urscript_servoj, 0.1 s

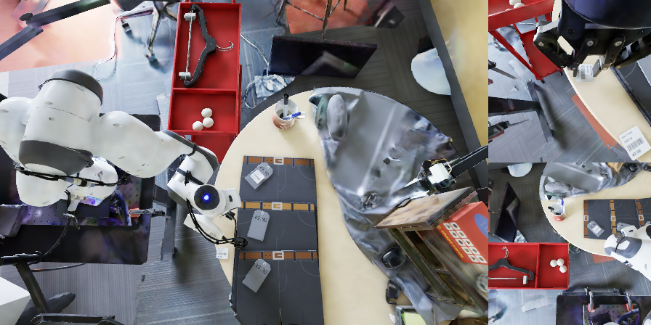R joints 10 26 -18 -140 27 164 -94, 463 -104 26, 2 -1 -100, 87 -48 2, 39. Camera 559 -212 1197, 0 24 -97, 100 0 0
servoj([0.1667, 0.4559, -0.3077, -2.4490, 0.4637, 2.8612, -1.6444])
rq_move(143)

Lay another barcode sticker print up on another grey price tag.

servoj([0.1741, 0.4480, -0.3773, -2.2878, 0.3564, 2.6744, -1.6517])
rq_move(173)
